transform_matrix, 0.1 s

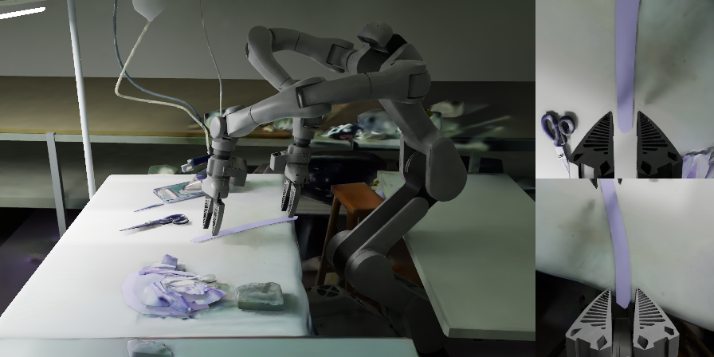R 281 -86 35, 19 -1 -98, -1 -100 0, 53. L 570 -47 32, 20 5 -98, -20 98 0, 54. Camera 991 1617 826, -33 -88 -34, -94 35 0
right matrix: 0.982 -0.006 0.186 0.281 -0.005 -1.000 -0.006 -0.086 0.186 0.005 -0.982 0.035; gripper: 0.053
left matrix: -0.957 -0.203 0.205 0.570 -0.198 0.979 0.047 -0.047 -0.210 0.005 -0.978 0.032; gripper: 0.054

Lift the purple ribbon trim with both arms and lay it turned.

right matrix: 0.982 -0.003 0.187 0.281 -0.002 -1.000 -0.003 -0.085 0.187 0.003 -0.982 0.026; gripper: 0.054
left matrix: -0.956 -0.207 0.206 0.572 -0.201 0.978 0.049 -0.047 -0.212 0.005 -0.977 0.027
